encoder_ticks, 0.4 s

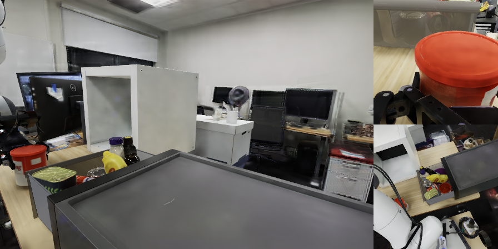R joints 26 31 29 -126 -47 77 -7, 306 139 79, 8 -96 -27, -100 -8 1, 84. Camera 136 -599 350, 81 55 -21, 57 -82 4
2344,2403,2378,619,1514,2928,1973,84

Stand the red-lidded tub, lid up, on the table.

2356,2446,2365,647,1511,2911,1986,44
